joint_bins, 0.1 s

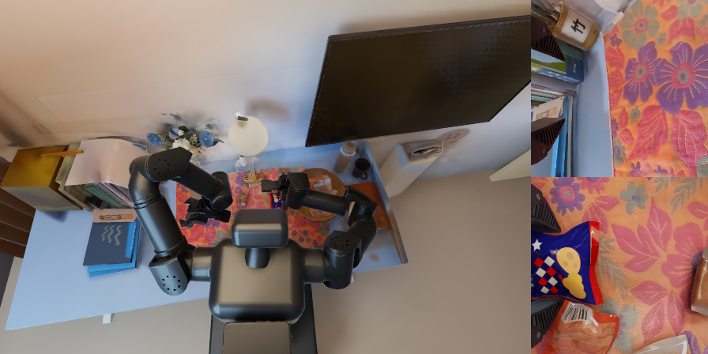R joints -52 -39 75 -118 16 72 76, 393 -101 8, -1 10 -99, 100 6 0, 78. L joints -141 18 -142 -142 129 77 40, 269 327 178, 31 63 -71, -95 22 -23, 67. Camera -154 -27 1282, 47 1 -88, 0 -100 -1

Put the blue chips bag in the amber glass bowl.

120 135 132 126 129 139 135 177 128 128 128 128 128 128 128 162
